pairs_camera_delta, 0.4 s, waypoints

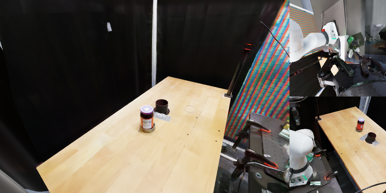R 472 133 210, 42 51 75, -60 77 -19, 65. Camera 486, -1 -86 -52

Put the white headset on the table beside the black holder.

position x=+8 y=+12 z=+18 rotation rx=-0.5 ry=-0.2 rz=+0.0
